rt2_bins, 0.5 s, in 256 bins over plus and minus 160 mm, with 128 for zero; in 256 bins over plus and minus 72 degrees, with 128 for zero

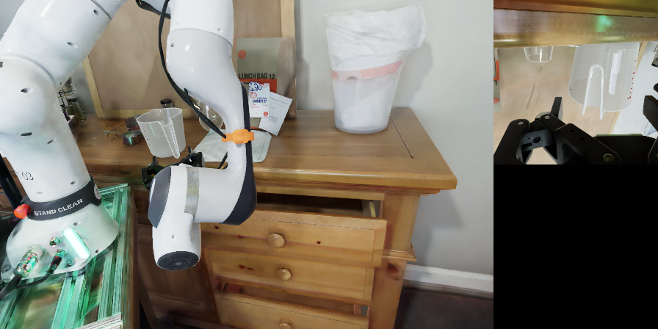R 229 123 54, 10 98 17, -99 12 -11, 87. Camera 220 -605 356, 24 86 -46, 94 -32 -11

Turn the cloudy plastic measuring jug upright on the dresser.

0 128 124 128 128 128 128 0
